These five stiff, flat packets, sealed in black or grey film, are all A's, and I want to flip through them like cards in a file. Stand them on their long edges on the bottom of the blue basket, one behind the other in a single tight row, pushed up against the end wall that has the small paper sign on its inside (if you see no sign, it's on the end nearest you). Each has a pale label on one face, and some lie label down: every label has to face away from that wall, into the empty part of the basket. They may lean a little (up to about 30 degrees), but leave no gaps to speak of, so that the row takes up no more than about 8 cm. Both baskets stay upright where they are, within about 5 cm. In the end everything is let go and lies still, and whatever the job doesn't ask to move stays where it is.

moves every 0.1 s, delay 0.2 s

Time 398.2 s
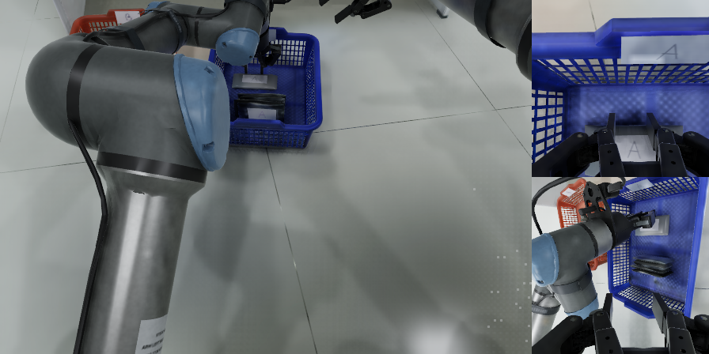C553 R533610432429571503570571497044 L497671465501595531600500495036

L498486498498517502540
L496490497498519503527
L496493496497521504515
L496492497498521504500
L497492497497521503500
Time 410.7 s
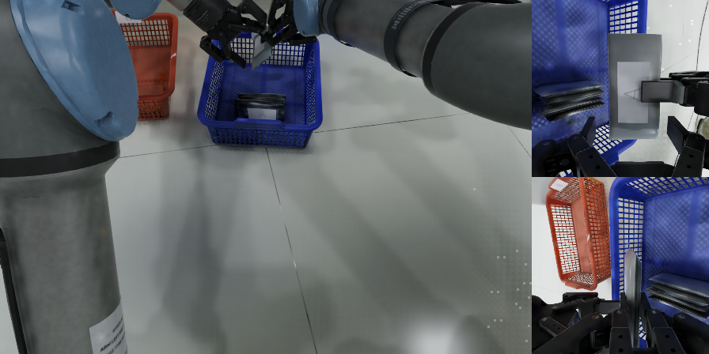C553 R503632438429571503570571497014 L502633429571570497570429498078

R509490499 L489487501
R509490500 L489487501
R509489500 L489487500
R509488500 L489487500
R507491500 L492491500
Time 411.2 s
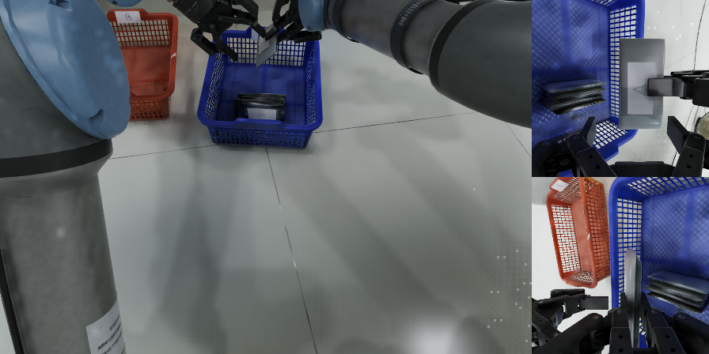C553 R505630438429571503571571497014 L497628429571570497570429498078

R503494500 L497495500
R501497500 L499498500
R500497500
R500497500
hold
hold
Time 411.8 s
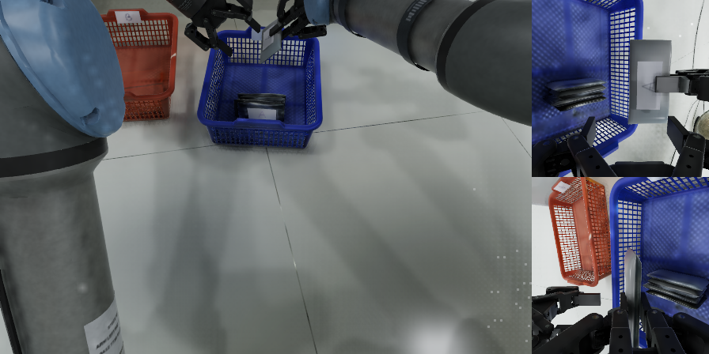C553 R507627438429571503571571497014 L495626429571570497570429498078

hold
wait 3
L493495501
L474484504
L452470506
L438461505
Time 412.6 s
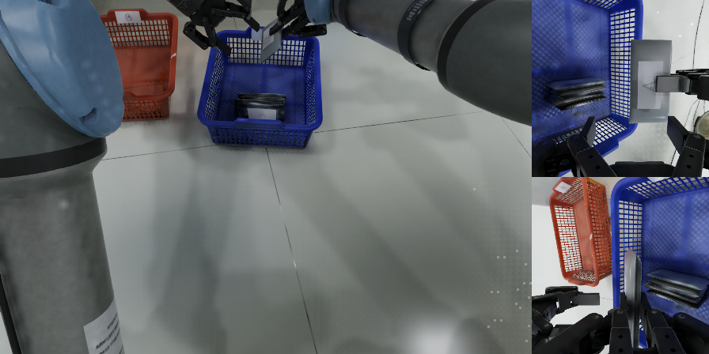C553 R507627438429570503570571497014 L493624429571570497570429497078

L441462501
L458472499
L481487499
L495497500
hold
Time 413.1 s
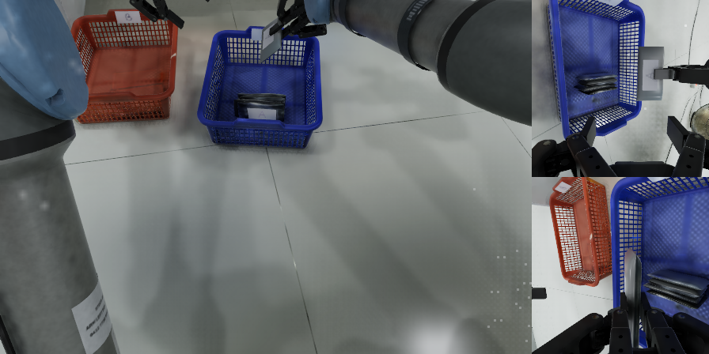C553 R507627438429570503570571497014 L470610430571570497570429497078

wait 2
R499504500503493497490
R498507500505486494490
R497511501508481491490
R496514500507481491490
R496514500508480491490
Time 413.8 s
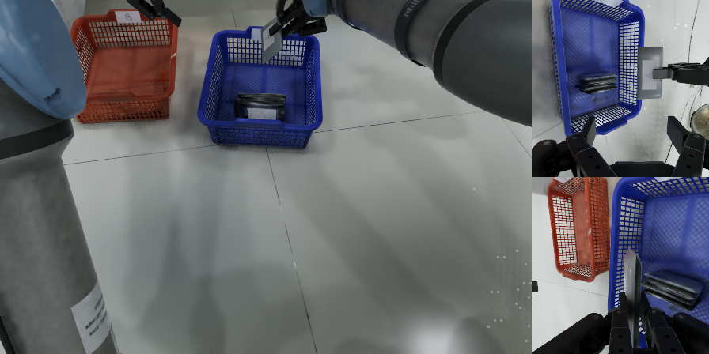C553 R507627438432574499573568507014 L470610430571570497570429497078

R496514500507480491490
R496514501508480491490
R496514501507480491490
R496514500508480491490
R496514500507480491490
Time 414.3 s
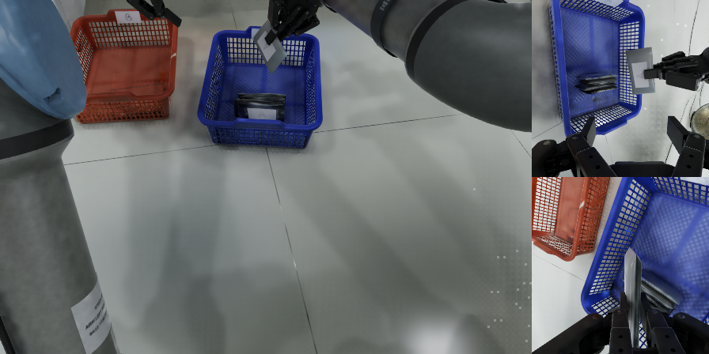C553 R506632438445583489575554538014 L470610430571570497570429497078

R496514500508480491490
R496514501507480491490
R496514500508480491490
R497514501507480491490
R497514501507480491490
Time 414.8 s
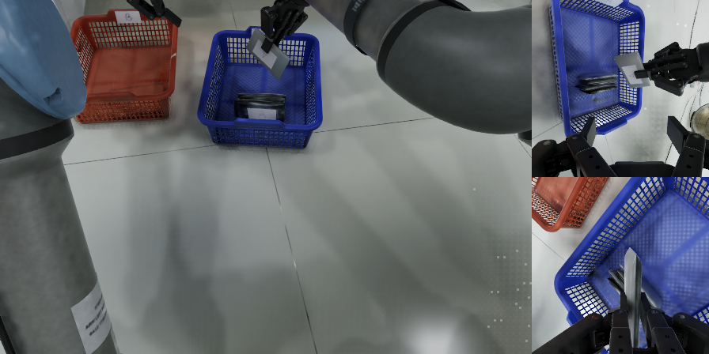C553 R504637438461591486564538567014 L470610430571570497570429497078

R496514501507480491490
R496514500508480491490
R496514500508480491490
R497514501507480491490
R496513501507480491490
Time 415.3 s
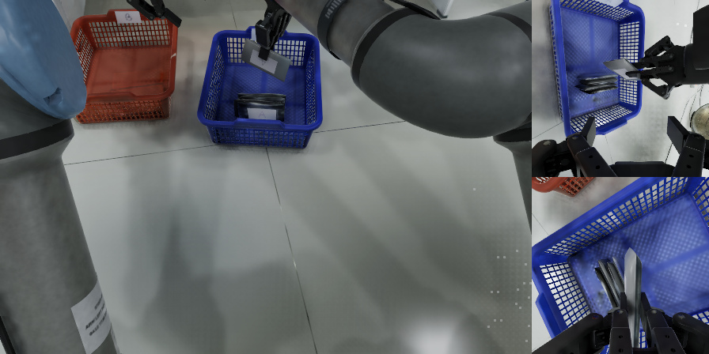C553 R503642439479597488544521588014 L470610430571570497570429497078

R497514501507480491490
R496514501508480491490
R497513501507483492490
R497514500506485493490
R498517500504491496490
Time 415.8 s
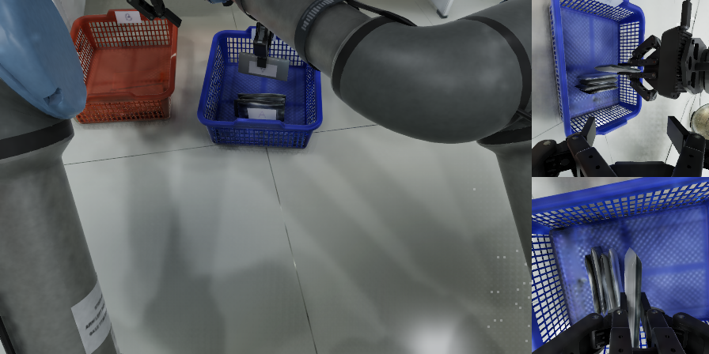C553 R501646439493600495519507598014 L470610430571570497570429497078

R499517500502495498490
R500517500
R500517499
R500521499
R500521499
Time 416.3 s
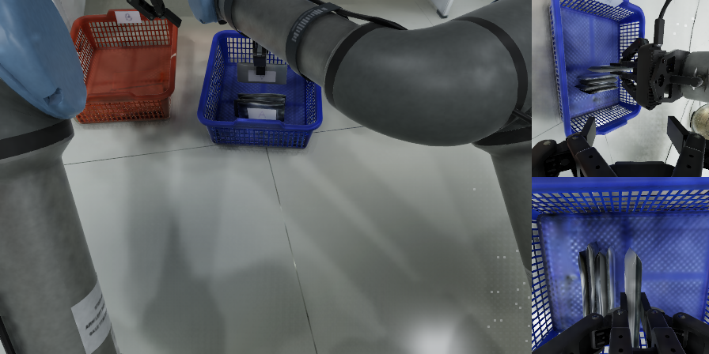C553 R501653440499600500506500600014 L470610430571570497570429497078

R500521499
R500520499
R500520499
R500520499
R500519499
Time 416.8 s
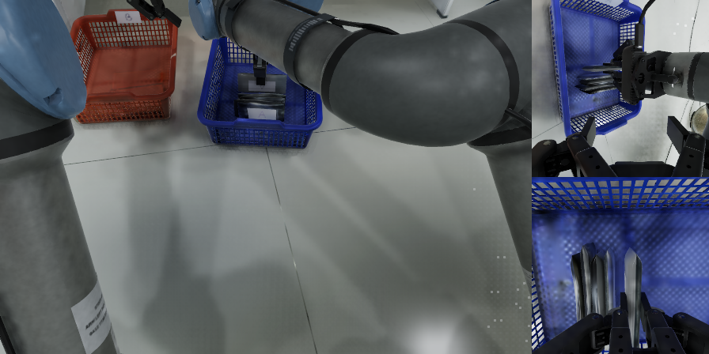C553 R501660440499600500506500600014 L470610430571570497570429497078

R500517499
R500512499
R500507499
R500504499500500499514
R500504499500500499509
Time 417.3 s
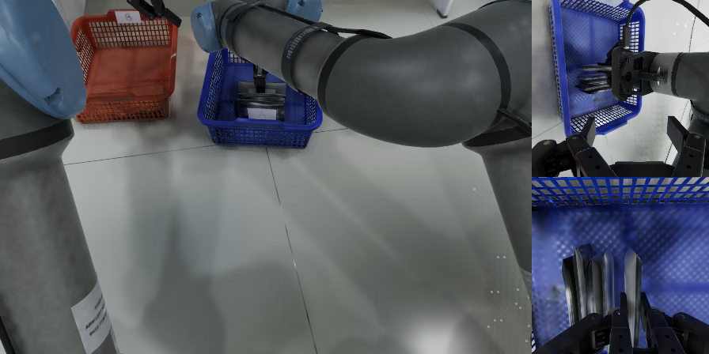C553 R501665440499600500506500600014 L470610430571570497570429497078

R500504499499500499509
R500503500
R500498500
R500492500
R500487500
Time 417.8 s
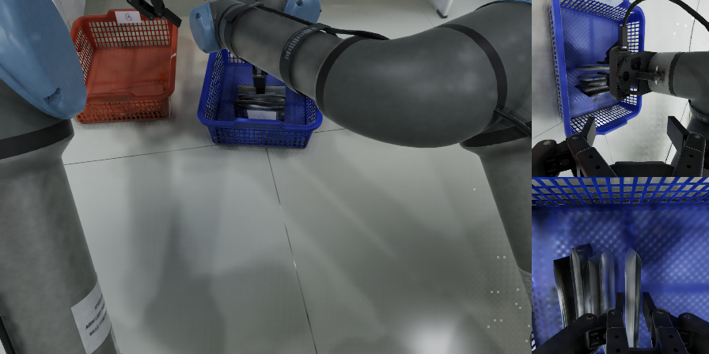C553 R501666439500600500506500600023 L470610430571570497570429497078

R499483500
R500483500
R500483499
R500488496501500501540
R500492494501500501540
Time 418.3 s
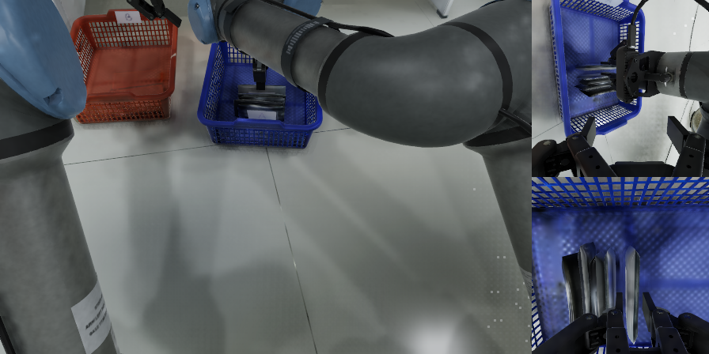C553 R501661439501600499506501600023 L470610430571570497570429497078

R500496492500500500540
R500496494500500500540
R500497494500500500539
R500497495500500500527
R500497495500500500515
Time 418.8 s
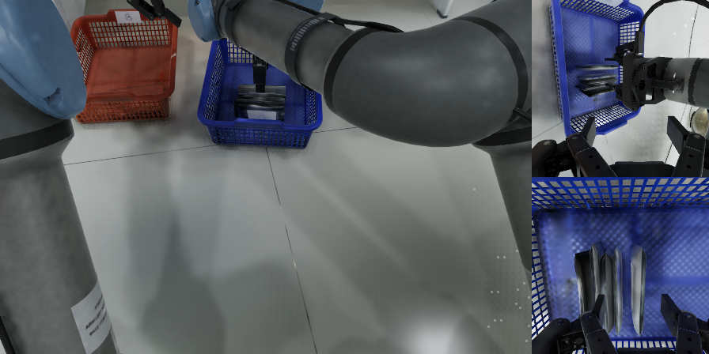C553 R501659437500600500505500600067 L470610430571570497570429497078

R500498495
R500498496
R499498496
R500498497
R500498497
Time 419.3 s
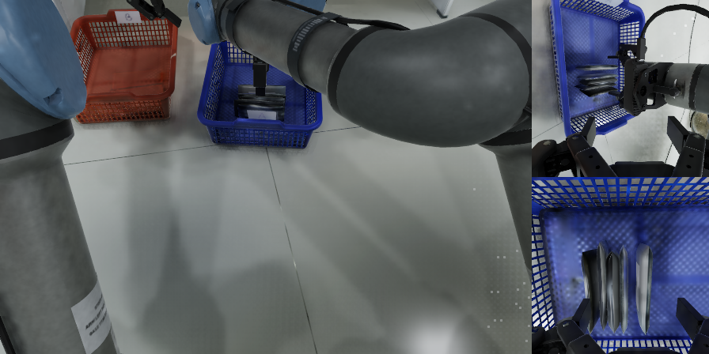C553 R501659435500600500505500600088 L470610430571570497570429497078

R500498497
R500497497
R499497497
R500498497
R500498497
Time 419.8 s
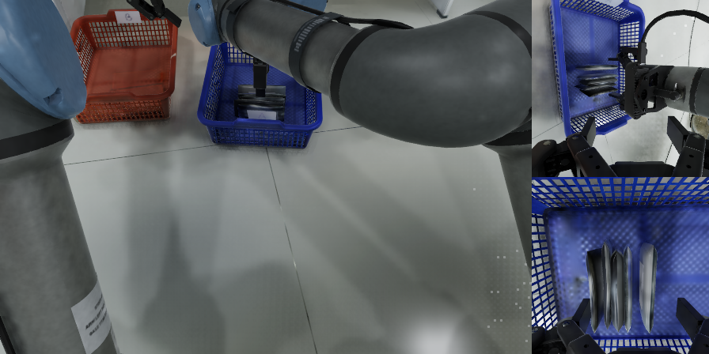C553 R501658434500600500505500600088 L470610430571570497570429497078

R500498497
R499498497
R499498497
R500498497
R500498498
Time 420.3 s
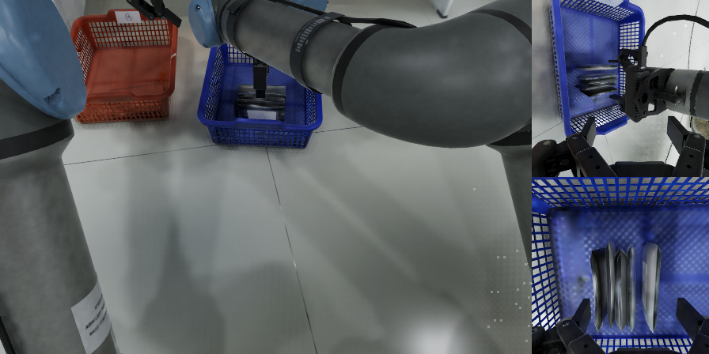C553 R501658432500600500505500600088 L470610430571570497570429497078

R500498499
hold
hold
hold
hold
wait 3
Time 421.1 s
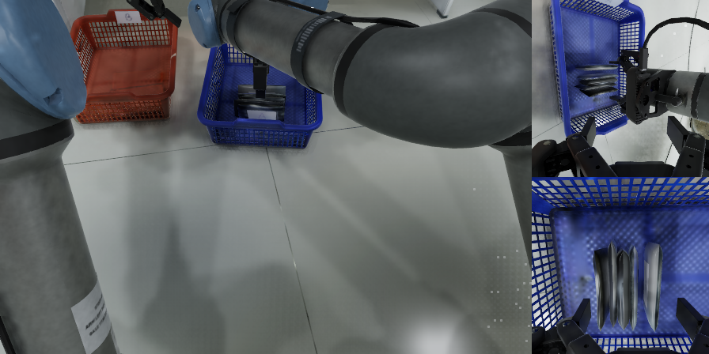C553 R501658432500600500505500600088 L470610430571570497570429497078

hold
R501505498506500499500
R501510497512500499500
R502514496514500499500
R501513497512500499500
R501513498507500499500
R501512498503500500500
R501512500
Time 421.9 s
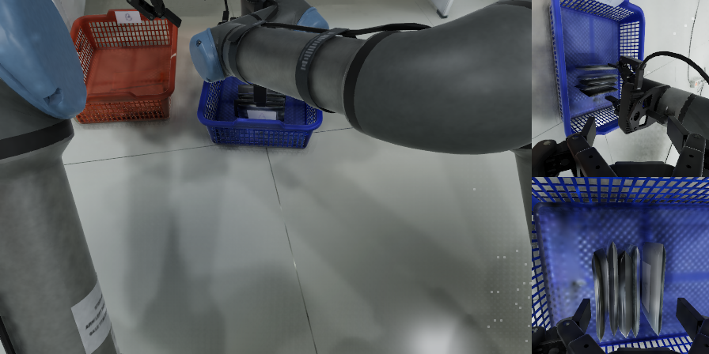C553 R501662431501599516505484599088 L470610430571570497570429497078

R501514499
R501511500
R502508501
R502507503
R502507505
